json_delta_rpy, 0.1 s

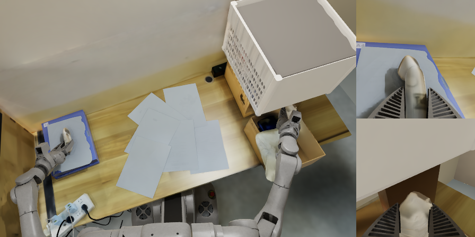R 600 -603 212, 81 -36 -46, -41 -91 0, 54. L 503 545 102, 77 -15 -62, 2 -97 26, 40. Camera -8 -46 1428, 43 0 -90, -3 -100 -2

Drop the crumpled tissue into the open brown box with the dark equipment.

{"right": {"grip": 0.40}, "left": {"position": {"x": -0.5, "y": 1.8, "z": -1.3}, "grip": 0.29}}
